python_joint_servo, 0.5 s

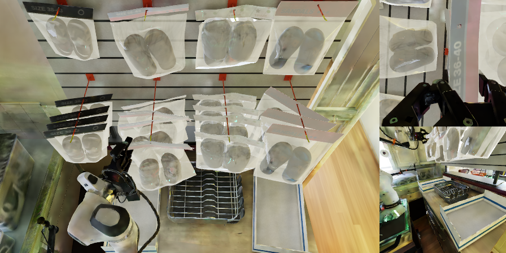R joints -6 -34 33 -121 -75 141 0, 520 224 666, 95 -31 1, 0 -4 -100, 40. Camera -16 2 1504, 59 2 -80, 3 -100 0
arm.servo_j([-0.107, -0.597, 0.571, -2.110, -1.311, 2.463, 0.003])
arm.gripper.move(0.040)

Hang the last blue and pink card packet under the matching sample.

arm.servo_j([-0.128, -0.555, 0.582, -2.082, -1.339, 2.473, 0.042])
arm.gripper.move(0.000)
